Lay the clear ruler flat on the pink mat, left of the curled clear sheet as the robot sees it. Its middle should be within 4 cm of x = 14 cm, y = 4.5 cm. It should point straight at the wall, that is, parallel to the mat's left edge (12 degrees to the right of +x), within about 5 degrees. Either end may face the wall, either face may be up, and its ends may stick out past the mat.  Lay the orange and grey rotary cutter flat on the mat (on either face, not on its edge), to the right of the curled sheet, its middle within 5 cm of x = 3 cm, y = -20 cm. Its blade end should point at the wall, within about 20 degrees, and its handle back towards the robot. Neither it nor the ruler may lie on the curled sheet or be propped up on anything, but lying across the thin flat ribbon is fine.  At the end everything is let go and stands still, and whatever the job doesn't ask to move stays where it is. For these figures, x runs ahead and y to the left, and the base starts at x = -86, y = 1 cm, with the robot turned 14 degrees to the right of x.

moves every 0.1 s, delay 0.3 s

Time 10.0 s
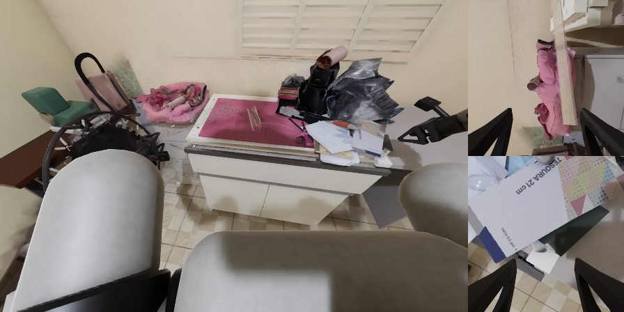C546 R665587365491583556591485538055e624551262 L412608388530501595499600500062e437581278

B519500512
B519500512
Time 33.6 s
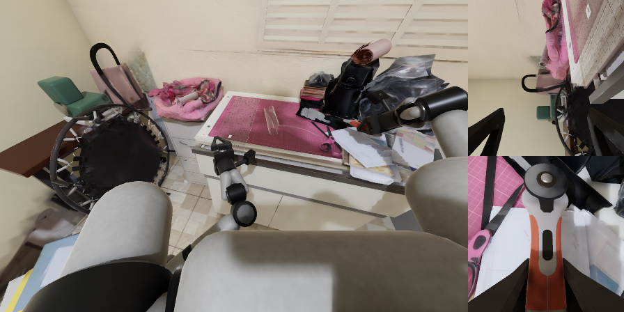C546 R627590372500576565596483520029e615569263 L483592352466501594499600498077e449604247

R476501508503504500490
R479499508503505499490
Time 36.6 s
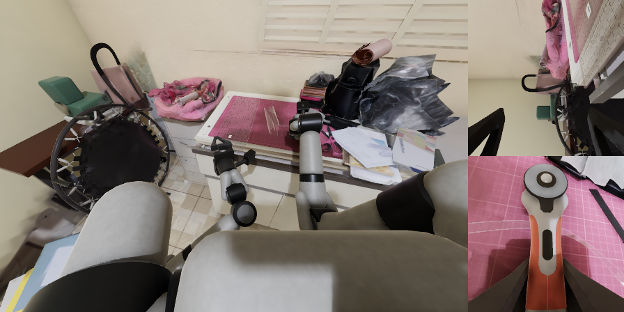C546 R575604388529563572596478480029e554599280 L483592352466501594499600498077e449604247

hold
R501502501
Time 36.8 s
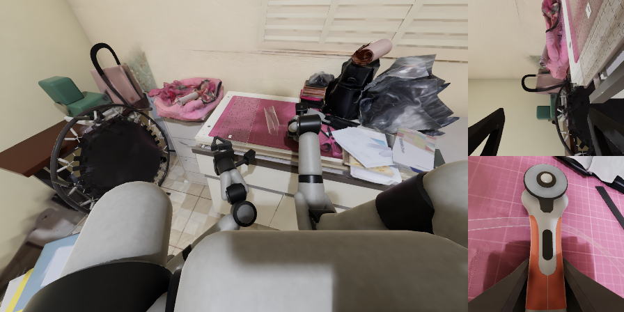C546 R574605388529563572596479480029e554599280 L483592352466501594499600498077e449604247

hold
R500502500
R500502500
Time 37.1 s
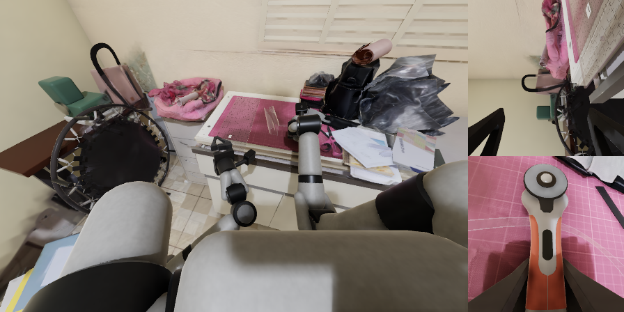C546 R574605388529563572596479480029e553599280 L483592352466501594499600498077e449604247

hold
hold
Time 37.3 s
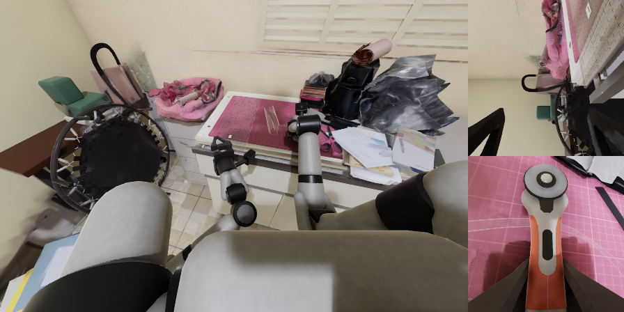C546 R574605388529563572596479480029e553599280 L483592352466501594499600498077e449604247

R500502500
hold
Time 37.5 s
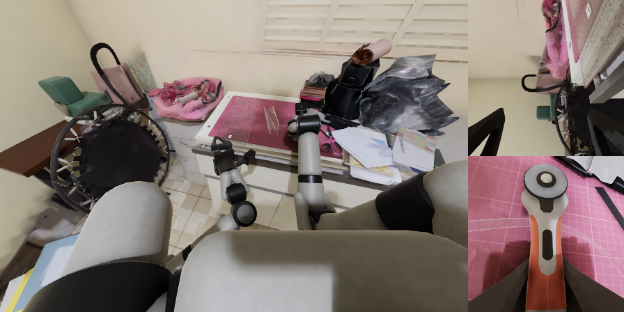C546 R574605389529563572596479480029e553599280 L483592352466501594499600498077e449604247

hold
R500502500500501500520
R500502500500501500520
R499501500500500501519
R500503499
R500502499
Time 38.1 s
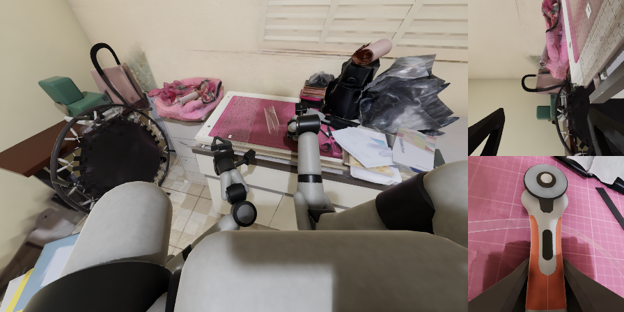C546 R574605389529563572596478480036e553599280 L483592352466501594499600498077e449604247

R500502499
hold
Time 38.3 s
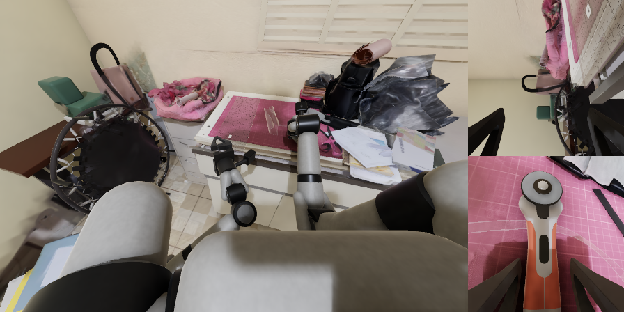C546 R574605389530562572595478479047e553599280 L483592352466501594499600498077e449604247

R499488494503500499500
R499473490506500498500
R499457485510500497500
R502449482511501496500
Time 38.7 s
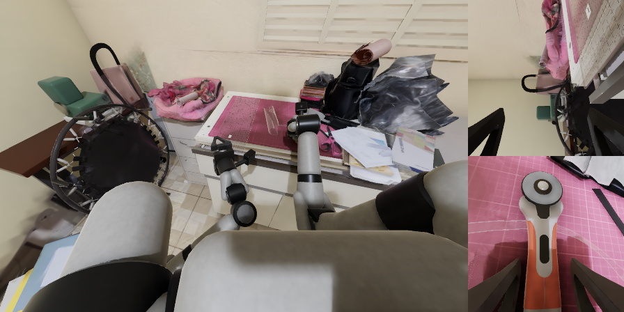C546 R574604388530562572595478479047e553599280 L483592352466501594499600498077e449604247

R502467489507501497500
R505490495502502498500
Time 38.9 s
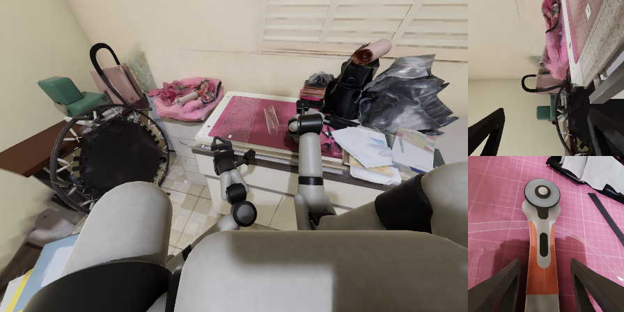C546 R573599386529559575596479479048e553600279 L483592352466501594499600498077e449604247

R505501498
R504500499
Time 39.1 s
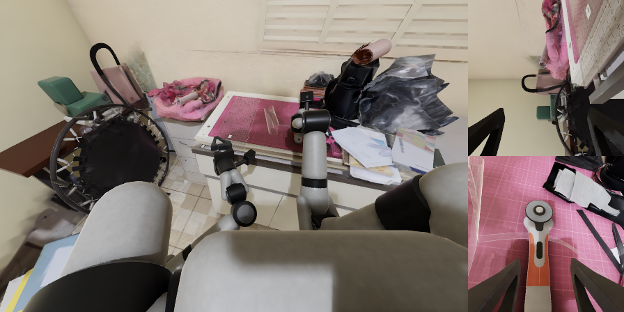C546 R572589383529553580596480479048e554600278 L483592352466501594499600498077e449604247

R504500499
R505500499
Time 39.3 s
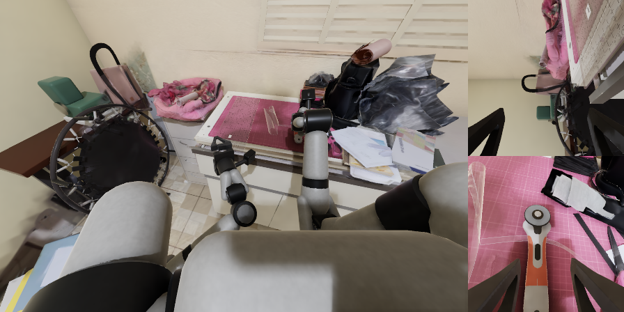C546 R572588383529552580596480479048e555600278 L483592352466501594499600498077e449604247

R503500499
hold
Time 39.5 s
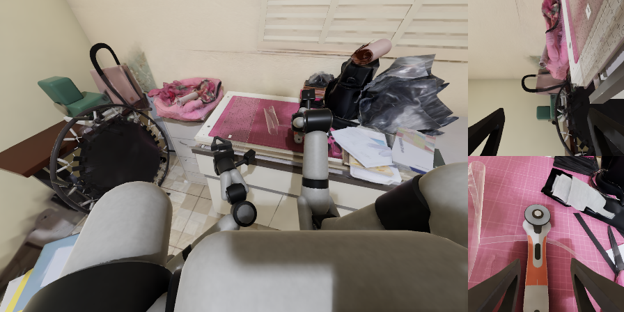C546 R572588383529552580596480478048e555600278 L483592352466501594499600498077e449604247

hold
hold
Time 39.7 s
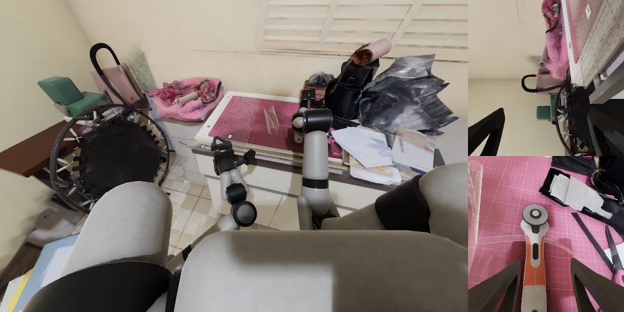C546 R573588383530552580595479478048e555600278 L483592352466501594499600498077e449604247

hold
hold
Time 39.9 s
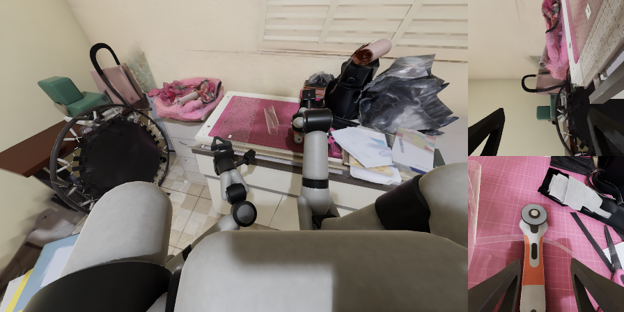C546 R573588383531552580595479477048e555600278 L483592352466501594499600498077e449604247

hold
hold
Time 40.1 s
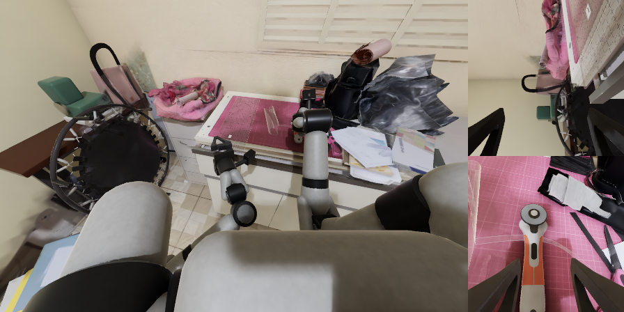C546 R573588383531552580595479477048e555600278 L483592352466501594499600498077e449604247

hold
hold
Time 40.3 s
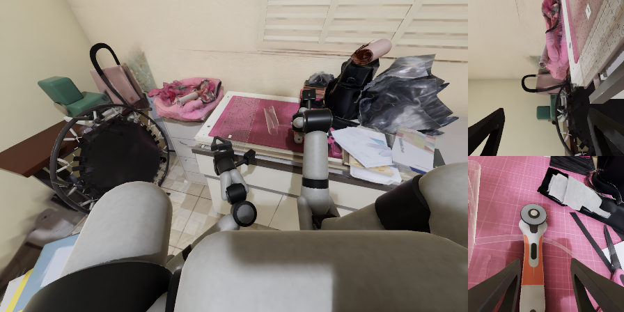C546 R573588383531552580595479477048e555600278 L483592352466501594499600498077e449604247

hold
hold
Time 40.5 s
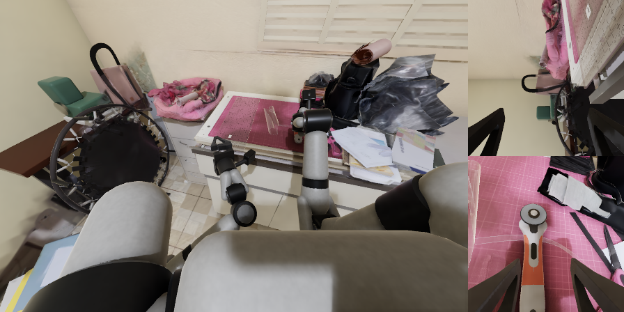C546 R573588383531552580595479477048e555600278 L483592352466501594499600498077e449604247

hold
hold
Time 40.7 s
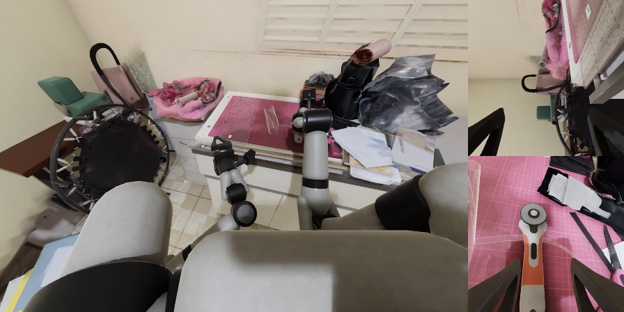C546 R573588383531552580595479477048e555600278 L483592352466501594499600498077e449604247

hold
hold
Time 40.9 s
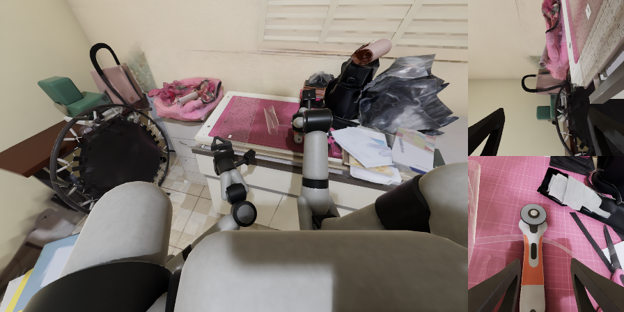C546 R573588383531552580595479477048e555600278 L483592352466501594499600498077e449604247

done
